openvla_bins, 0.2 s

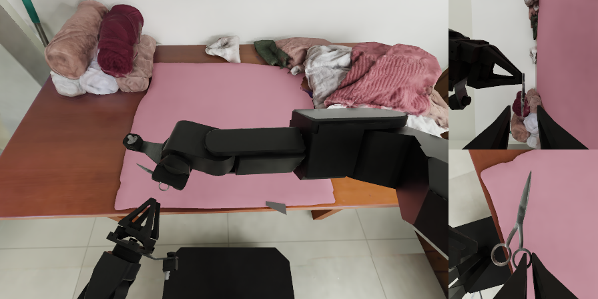R -127 57 477, -37 38 85, 27 -83 49, 6. L -160 126 450, 34 -81 47, 0 50 86, 30. Base. Camera 567, 1 -51 -86

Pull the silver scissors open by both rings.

128 128 128 128 128 128 0 128 128 128 127 128 128 74 129 128 128
